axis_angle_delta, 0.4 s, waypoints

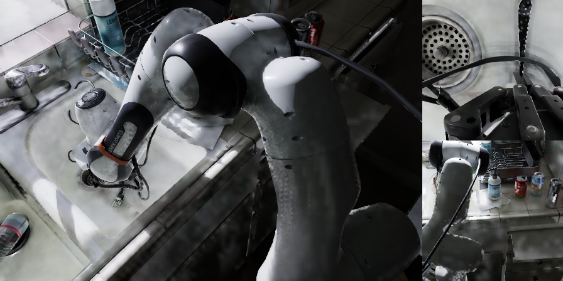R 469 352 -185, 0 0 -100, -34 -94 0, 4. Camera -151 209 711, 62 -12 -78, -22 -97 -3

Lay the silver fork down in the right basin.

position: 0.1 0.0 1.1; rotation: -0.23 0.97 0.08 0.2; gripper: 4.0
